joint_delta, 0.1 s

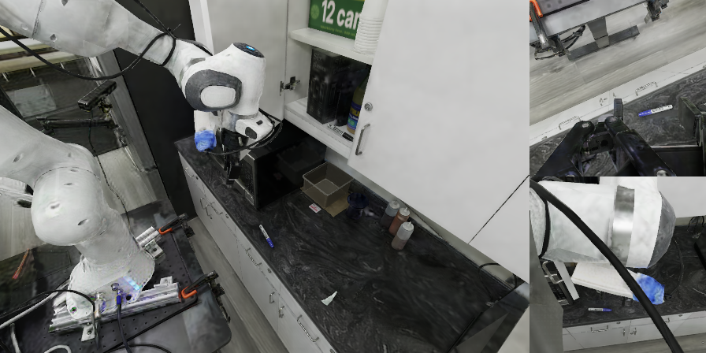R joints -2 -22 0 -150 6 117 11, 344 9 539, -20 11 -97, 32 95 4, 56. Camera 144 -528 1036, 38 64 -67, 85 -52 -1

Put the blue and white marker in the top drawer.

R490568482500535552507499
